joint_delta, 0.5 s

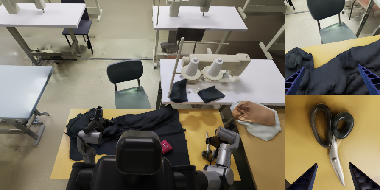R joints -16 -50 -16 -65 -46 84 86, 300 -563 64, 0 0 -100, 34 94 0, 61. L joints -7 8 8 -136 14 84 93, 436 233 244, 79 -9 -61, -12 -99 0, 103. Camera -83 -34 1297, 56 0 -83, 1 -100 1

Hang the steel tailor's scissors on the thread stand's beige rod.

R454518528609516439456495
